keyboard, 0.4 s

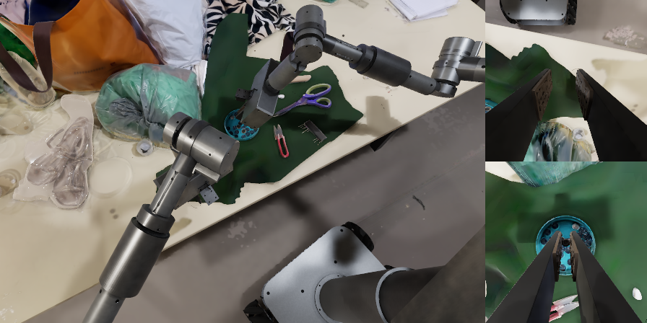R -1 679 453, -42 90 11, 26 0 97, 9. L -92 661 219, 0 100 1, -80 1 -60, 27. Base. Camera 750, 0 91 42, 100 0 0

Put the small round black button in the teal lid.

R> a3 f12 w7 x7
